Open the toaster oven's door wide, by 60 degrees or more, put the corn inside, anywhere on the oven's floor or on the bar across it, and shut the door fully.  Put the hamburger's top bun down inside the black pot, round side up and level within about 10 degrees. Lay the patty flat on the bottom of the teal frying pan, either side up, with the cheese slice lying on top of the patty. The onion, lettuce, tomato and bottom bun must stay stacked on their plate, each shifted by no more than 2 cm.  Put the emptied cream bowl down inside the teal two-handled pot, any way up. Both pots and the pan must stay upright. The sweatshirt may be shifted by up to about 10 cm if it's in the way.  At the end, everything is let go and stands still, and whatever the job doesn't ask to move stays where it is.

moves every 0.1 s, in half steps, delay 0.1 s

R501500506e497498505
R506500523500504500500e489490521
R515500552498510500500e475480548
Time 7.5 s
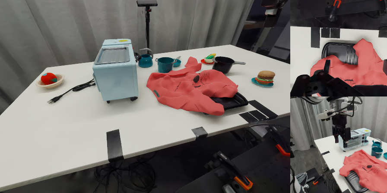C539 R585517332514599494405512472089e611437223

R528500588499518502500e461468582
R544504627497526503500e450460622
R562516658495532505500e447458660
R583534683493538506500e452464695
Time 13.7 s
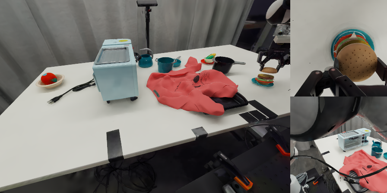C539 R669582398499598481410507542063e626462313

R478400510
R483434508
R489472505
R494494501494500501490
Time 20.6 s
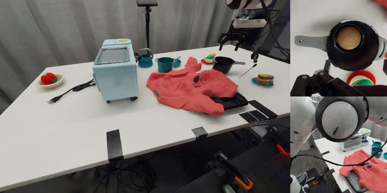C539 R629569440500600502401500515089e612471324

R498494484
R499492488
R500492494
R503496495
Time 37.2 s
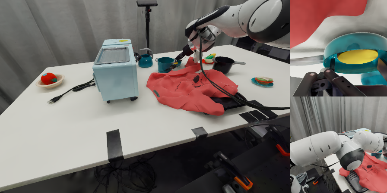C539 R553594474444573540443501418074e595515335

R499396488496500499471
R500384473492500500471
R504364458489500499474
R510350448487500499484
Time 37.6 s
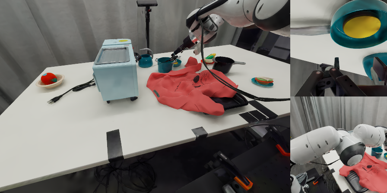C539 R552579477444571543443504418057e596506335

R509390446487500497493
R511438446485500498500
R510484448485500498500
R509510454485500498500
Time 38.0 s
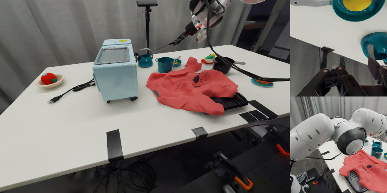C539 R552561476444570543443504418045e597492333

R509514463487500497500
R507508469489500499500
R506502474489500499500
R505502478491500498500
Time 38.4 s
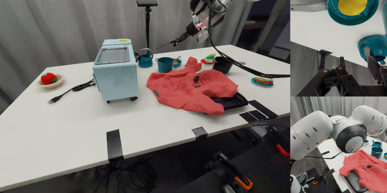C539 R553563473444572541443502418045e598489332

R504506483493500498500
R502508491
R499508496
R498506500
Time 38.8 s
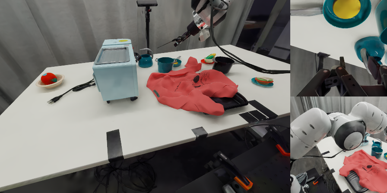C539 R553562470444574539443500418045e598486331

R497504505
R497500505
R497500505
R498500507
R498500507
R500500506
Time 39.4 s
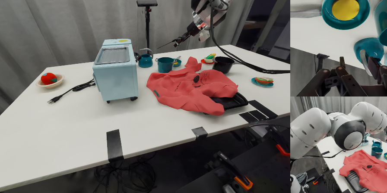C539 R553563470444574538443499418045e598486331

R500498506
R500498506
R500500506
R499502504
R501504504
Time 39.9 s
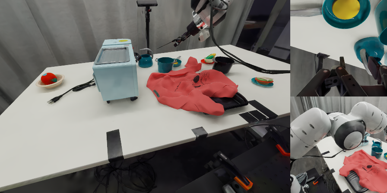C539 R553562470445574538443500418045e598486331

R501504504
R501504504
R500504502
hold
hold
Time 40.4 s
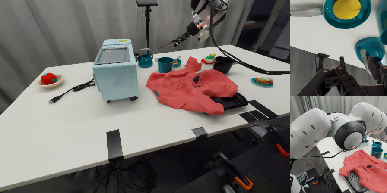C539 R553563471445574539443500418045e598486331

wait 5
R490498492497500503500e498496499
R464496470486504510500e492482494
R426494434469508518500e484462485
R389486392451512527500e475436473
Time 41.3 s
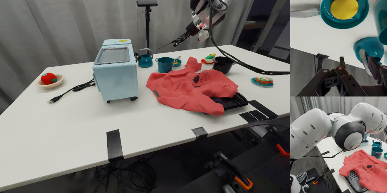C539 R551563469444574537442496419045e597486331

R359474348434516535500e467408459
R349460309421522538500e463382443
R354448279410526535500e466366428
R368440261405528532500e469358415
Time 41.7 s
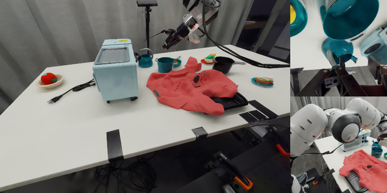C539 R528562452433572518440461430045e592480328

R424450317431520519500e483386430
R438448318432520517500e487390425
R446446316430522517500e493396421
R445444312428522518500e494400419
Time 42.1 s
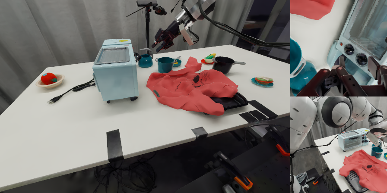C539 R510555426425566497441432457045e587467320

R454448330437520514500e495410423
R472456369455516509500e498426435
R493468413472512505500e502446450
R505478447484508504500
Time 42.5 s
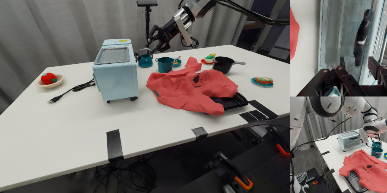C539 R502550406421560485443420483045e586458313

R510486467491506504500
R508488475495504505500
R505488478497504505500
R503488479497504505500
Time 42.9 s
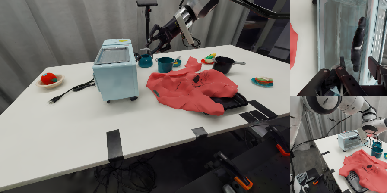C539 R502549403421559484442419488045e586456311

R503488481
R502492485
R502496491
hold
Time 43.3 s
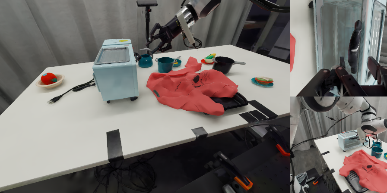C539 R503547401420557484443418491045e587454309

hold
R499504504
R499504504
R497502505
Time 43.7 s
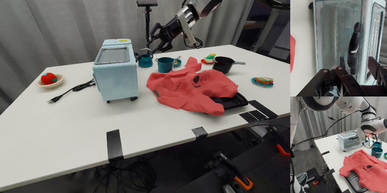C539 R503547400420557484444418490045e587453309

R497502505
R497502505
R497502505
R500502506
R500502506
R476516504500506500500
R452530499500510500500
R437540497502510500500
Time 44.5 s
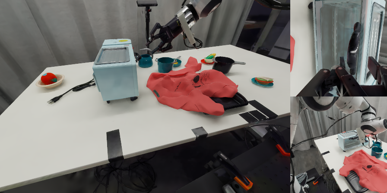C539 R502547400419557485444418490045e586454309

R435548494501510498500
R447542495501506498500
R462532497
R478520503
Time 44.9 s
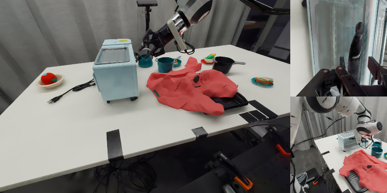C539 R493553398419557487443418492045e582456310

R485512508
R488508509
R486506510
R486506510502504500460
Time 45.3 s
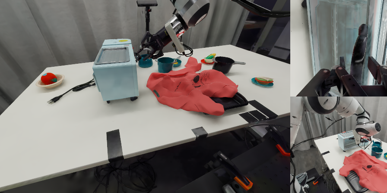C539 R492555398419558487443418492045e581456310

R488504509502504500460
R490504511502504500460
R490502511502504501468
R494504510502502500477
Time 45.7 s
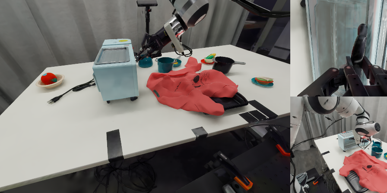C539 R491555398419557488443418492024e581457310

R494504510502502500477
R494504510502502500477
R494506510
R494504510
R494504510
R494504510
R520514514
R545524516500502502490
R571536519
R597550523501502504490
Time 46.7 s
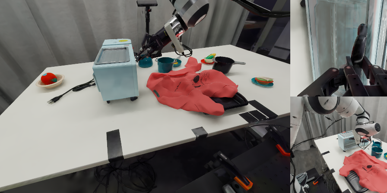C539 R491555398419557487444418493024e582457311

R613564525
R617576524504502501490
R606586521
R593590516504500501490
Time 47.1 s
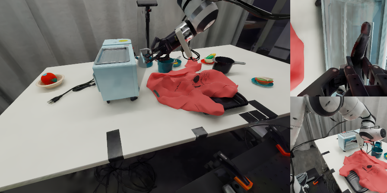C539 R504561401417554488446416495023e586459314

R570584509
R553576505503496503479
R535562501501496504481
R521548501501496506484
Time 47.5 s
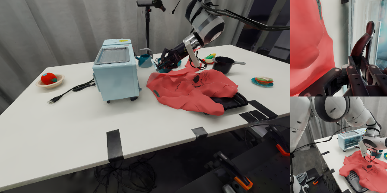C539 R516575403417555490445416495016e590463318

R514540499501494506486
R512540497501494504487
R508530498501494504529
R505520497500494502530
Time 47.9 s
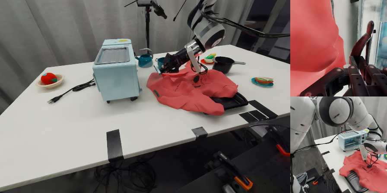C539 R519580403416554490446416495013e591467321

R503512495500494502529
R497504495500494502520
R516484498500496502511
R537466501
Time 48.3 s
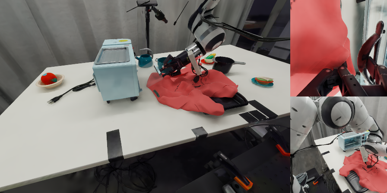C539 R520584404416554490446416494041e591468322

R550434502
R557406498
R548370492498496500520
R535348485496496499520
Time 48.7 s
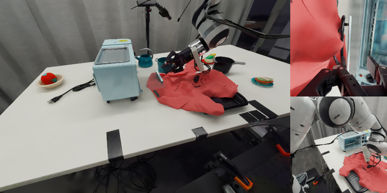C539 R524577406415552491448415492043e593466321

R525382475493496498517
R519428468493496496508
R520472464492498494500
R520498466491498496500
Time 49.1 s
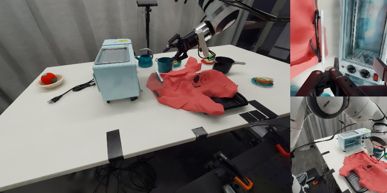C539 R526560408415552491449414490062e594459316

R519504468491498496500
R518500473493498496500
R516494480495498497500
R511490487
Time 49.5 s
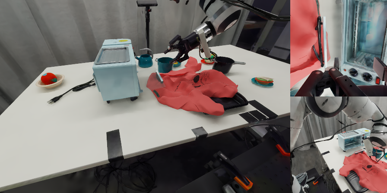C539 R527561405416553489448415492062e595458315

R506490492
R503494495
R500498498
hold
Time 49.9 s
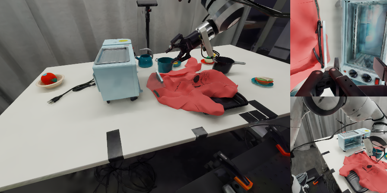C539 R528560404416553488448415493062e595457314

R499502502
R499502502
R497502505
R497502505
R497502505
R497502505
R497502505
R497502505
R504506509500502498500e499504504
R520512524496508493500e502508508
R547524546494516485500e507512513
R578536575492526475500e513518517
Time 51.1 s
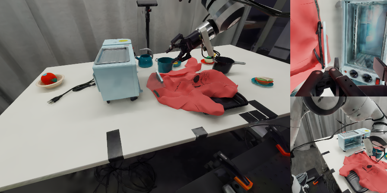C539 R529560404417554489446416494062e596457314

R612546602490536467500e518526524
R640550624488546462500e522534530
R665552640487554458500e527540534
R685548654489562457500e530544536
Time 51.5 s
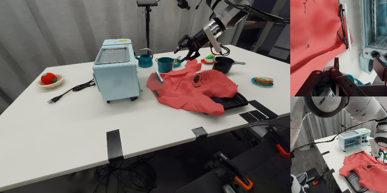C539 R546565416425567499434426509062e598459316

R701540660491570457500e532548537
R713528661496574460500e534552539
R719516658501578463500e534554537
R719502652506578466500e535554534
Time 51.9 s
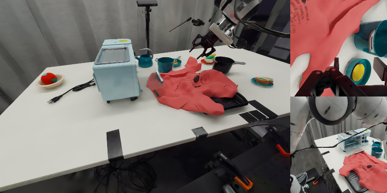C539 R578570437446582518426443537062e604463319

R715490642511576470500e535554533
R703480629514572474500e534554531
R687474614517566479500e531552527
R665470599518560483500e529550526
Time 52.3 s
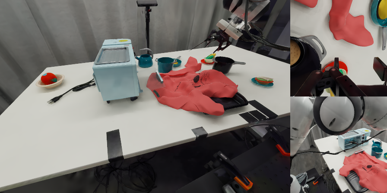C539 R611567456470588537437453561062e609469323

R636470584519550487500e524544521
R605476567516538490500e517538518
R568484551513526493500e510532516
R538494536509516496500e505524513
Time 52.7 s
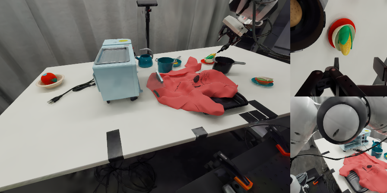C539 R632562465487586549449452571062e613473324

R516500525508510498500
R509502518506506499500
R506504515506504499500
R503502514
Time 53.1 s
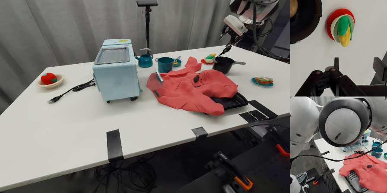C539 R634562467489585551452451573062e614474325

R503502514
R503504512
R500504508
R497502505
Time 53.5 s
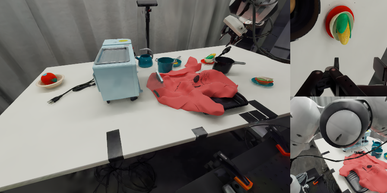C539 R635562469491585553453450572062e614475326

R497500503
hold
hold
hold
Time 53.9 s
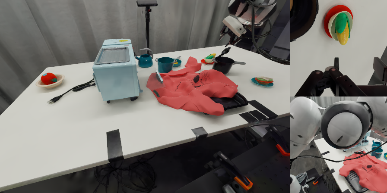C539 R635562469491584553453449572062e614476326

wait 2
R488522493496506491500
R477542489495512481500
R476568502495512481500
R477584516496510484500
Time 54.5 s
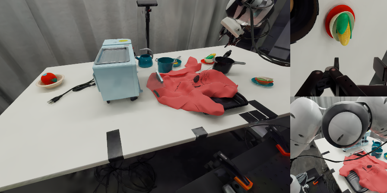C539 R633565470495585552453452574062e612477327

R493578520497506488500
R513576534500504492500
R520572547500502494500
R518560547
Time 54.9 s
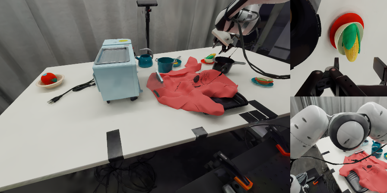C539 R630577471500586551453456576062e607485330

R515552544
R510538533
R510524524
R508514517
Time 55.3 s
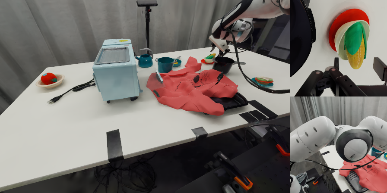C539 R631585477502585552453455576062e608496333

R507508513
R508504506
R507504502
R508502498
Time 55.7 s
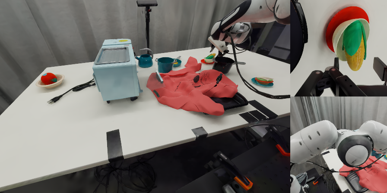C539 R631586479502585553453454575062e609500334

R507502496
R505502495496500499460
R505502495496500499460
R505502495496500499460
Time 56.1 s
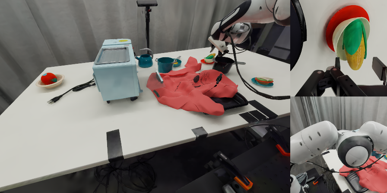C539 R631586479502585553453454576054e609501334

R501502498498500499460
R500502498498500500460
R498502500500500500469
R496502501500500500476
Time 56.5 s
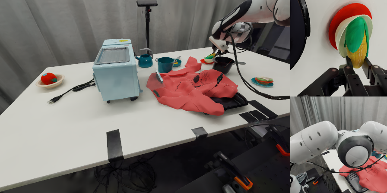C539 R632586478502586551453456576024e609501334

R498502500500500500476
R498502499500500500476
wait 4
R500480500
R502458500
R504432499
R503410495
R501382487
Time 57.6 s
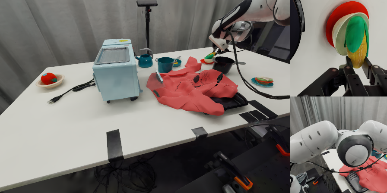C539 R632583479503585552452455576024e609499334

R497364480
R495350470
R493344463
R491342457
